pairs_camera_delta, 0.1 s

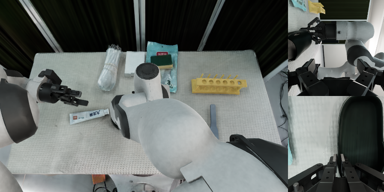R 7 56 866, -1 40 92, -4 91 -40, 7. L -230 12 717, 98 17 -7, 0 -39 -92, 85. Camera 855, 0 -40 -92

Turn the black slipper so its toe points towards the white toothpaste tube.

R: position x=+0 y=+0 z=+0 rotation rx=+0.0 ry=+0.0 rz=+0.1 grip=-7 | L: position x=+0 y=+0 z=+0 grip=+1
